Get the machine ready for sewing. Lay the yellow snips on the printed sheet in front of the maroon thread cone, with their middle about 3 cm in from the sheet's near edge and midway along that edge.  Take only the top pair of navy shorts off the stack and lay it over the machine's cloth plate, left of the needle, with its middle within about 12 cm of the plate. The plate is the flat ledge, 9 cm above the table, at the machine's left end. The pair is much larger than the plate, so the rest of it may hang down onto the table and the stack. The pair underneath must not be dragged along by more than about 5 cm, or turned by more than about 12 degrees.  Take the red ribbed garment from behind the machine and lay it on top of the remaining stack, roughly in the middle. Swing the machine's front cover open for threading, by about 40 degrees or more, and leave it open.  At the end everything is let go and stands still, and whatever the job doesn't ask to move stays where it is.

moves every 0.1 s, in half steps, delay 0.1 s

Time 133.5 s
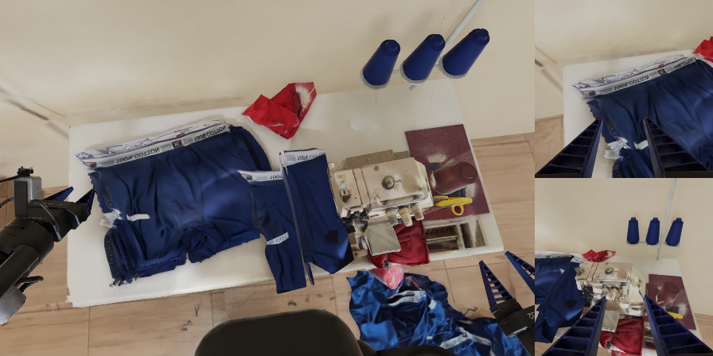C575 R604653253469535589595501533050e586590150 L399691290513564576599490492052e385602186

L471498483502502504500
L473496483
L475496486502502502500
L473498485502502504506
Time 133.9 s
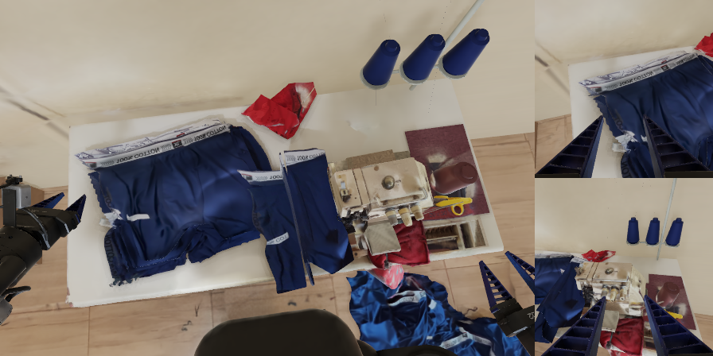C575 R604653253469535589595501533050e586590150 L394691286513563576599492490052e386600184

L472498481500502504506
L473496483502502502500
L471498483502502504500
L473498483502502504500
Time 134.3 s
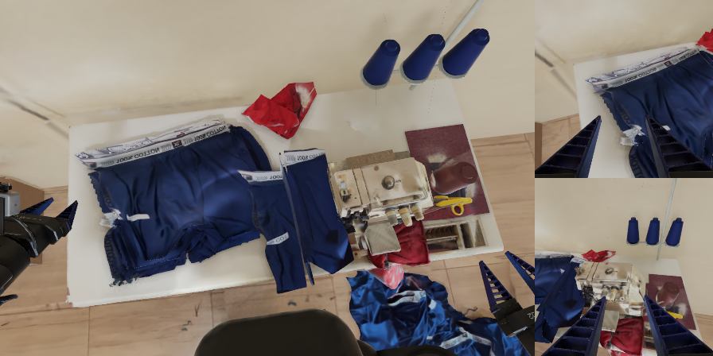C575 R604653253469535589595501533050e586590150 L390690283514563577599494488058e387599182

L473496483
L473496483500502502500
L473498483500504504500
L475496486
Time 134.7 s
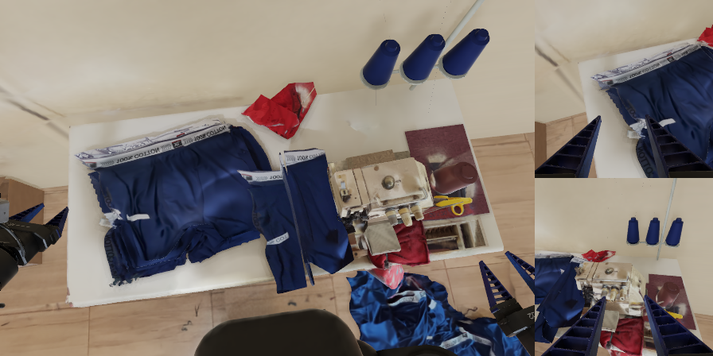C575 R604653253469535589595501533050e586590150 L385690279514563577599495485058e388598180

L479496486
L479498486502502502500
L481500488
L481498490
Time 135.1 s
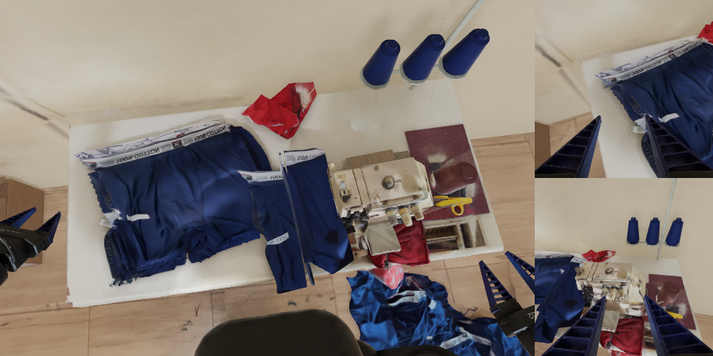C575 R604653253469535589595501533050e586590150 L382690277515562577599497483058e388597180

L485496492500500502500
L485498490
L487498493502502502500
L489498493
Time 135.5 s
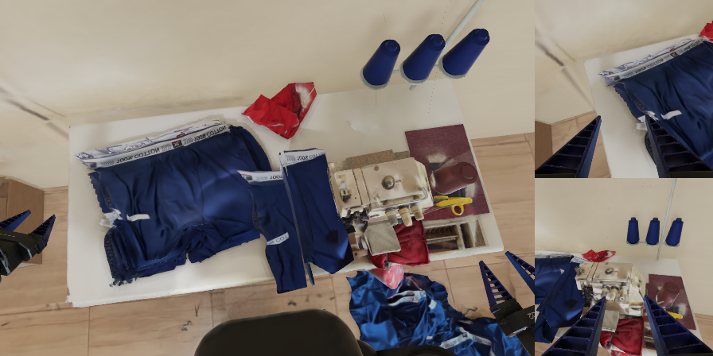C575 R604653253469535589595501533050e586590150 L379689275515562577598498482058e388596179

L488498495
L490498495
L488498495
L490500495500500502500
